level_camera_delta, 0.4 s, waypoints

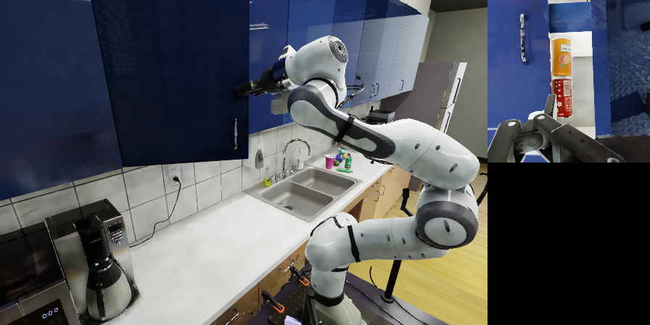R 4 96 868, -63 37 68, -73 0 -68, 88. Camera 888, 0 37 93, 100 0 0

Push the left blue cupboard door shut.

R496485567503500502500
